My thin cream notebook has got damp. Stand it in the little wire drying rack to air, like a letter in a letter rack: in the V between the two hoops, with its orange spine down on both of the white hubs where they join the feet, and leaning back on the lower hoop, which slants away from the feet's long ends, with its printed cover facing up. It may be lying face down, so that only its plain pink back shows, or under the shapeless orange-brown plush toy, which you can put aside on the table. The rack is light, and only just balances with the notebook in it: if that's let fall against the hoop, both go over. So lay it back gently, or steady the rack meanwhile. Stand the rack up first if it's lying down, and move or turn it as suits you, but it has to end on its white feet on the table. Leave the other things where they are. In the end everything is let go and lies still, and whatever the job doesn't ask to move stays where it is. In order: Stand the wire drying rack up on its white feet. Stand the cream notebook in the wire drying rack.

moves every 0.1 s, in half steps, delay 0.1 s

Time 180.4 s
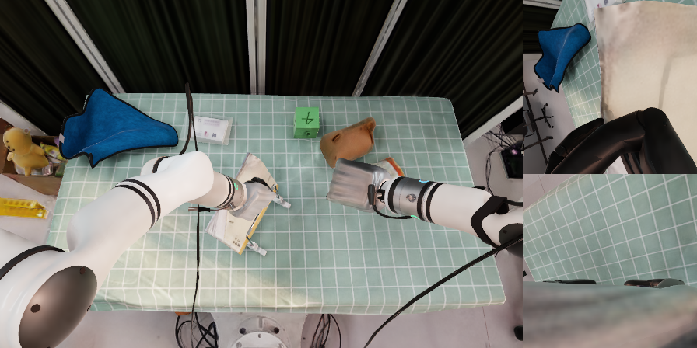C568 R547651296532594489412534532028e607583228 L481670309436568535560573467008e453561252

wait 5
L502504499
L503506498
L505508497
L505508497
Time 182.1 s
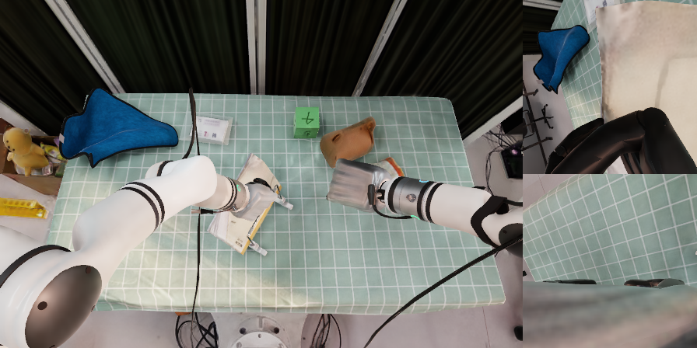C568 R547651296532594489412534532028e607583228 L482671309436568536560573468010e454562252

L500496497500500500515
L501492504501500502512
L501490504501500502508
L501490504
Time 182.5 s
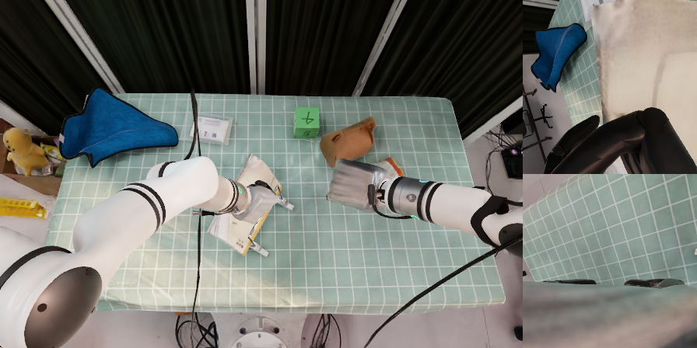C568 R547651296532594489412534532028e607583228 L483671308436568535560573467022e454562251

L504482499
L510474497
L510462497
L509456499
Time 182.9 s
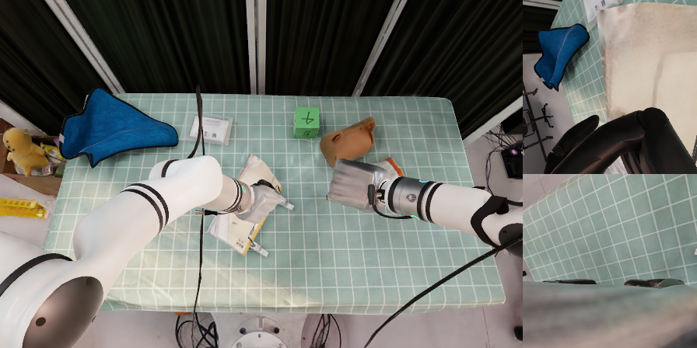C568 R547651296532594489412534532028e607583228 L485668307436568535560573467023e455559250

L501440502
L498426504
L495414511
L495412511
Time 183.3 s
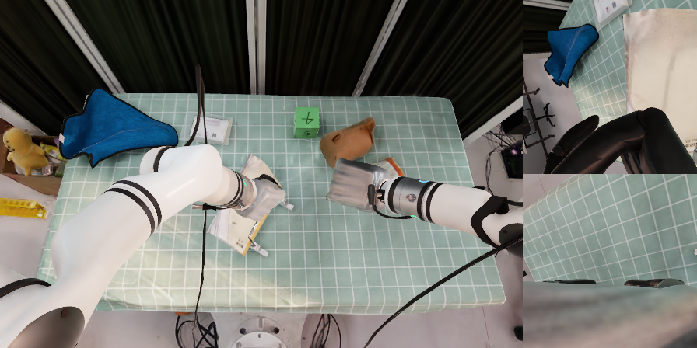C568 R547651296532594489412534532028e607583228 L485656306435568534560573467023e456554245

L496414508
L495416506e502472469
L496448505e505484479
L498480504
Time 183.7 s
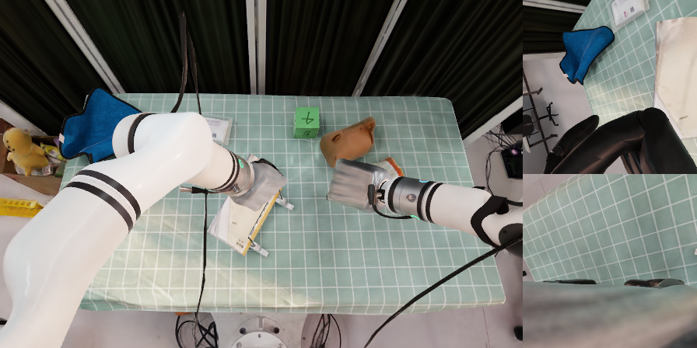C568 R547651296532594489412534532028e607583228 L485642307435568535559573467023e455548240

L498496501
L497498502
L498498504
L498496504
L498496504
hold
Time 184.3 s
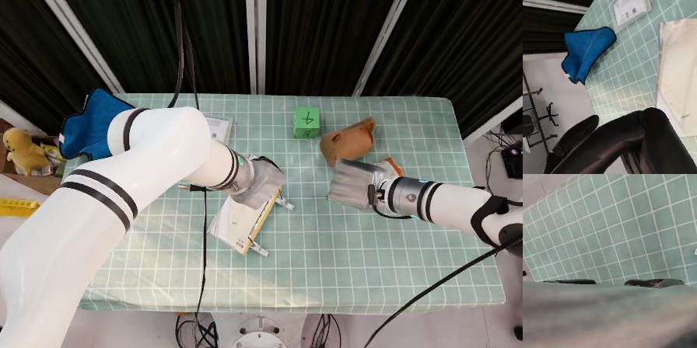C568 R547651296532594489412534532028e607583228 L485639307436568535560573467023e455548239

hold
hold
hold
hold
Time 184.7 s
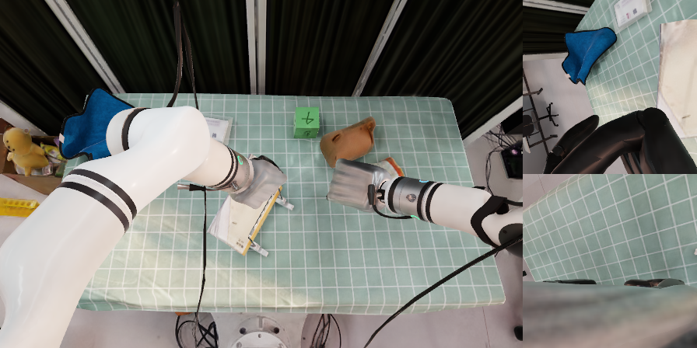C568 R547651296532594489412534532028e607583228 L484639307436568535560573467023e455548239

hold
hold
hold
hold
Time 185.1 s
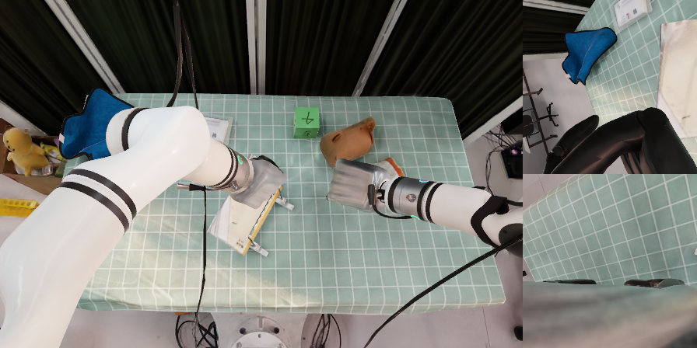C568 R547651296532594489412534532028e607583228 L484639307436568535560573467023e455548239

hold
hold
hold
hold
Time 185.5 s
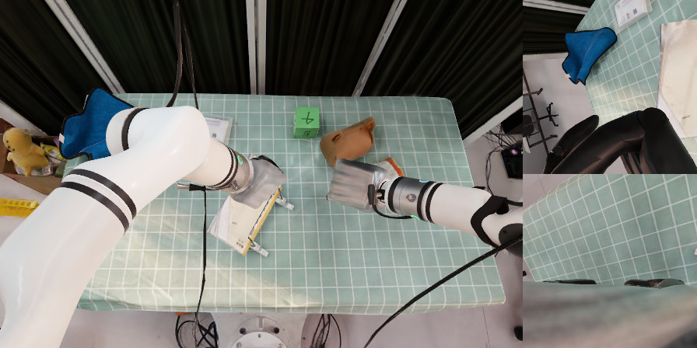C568 R547651296532594489412534532028e607583228 L484639307436568535560573467023e455548239

done
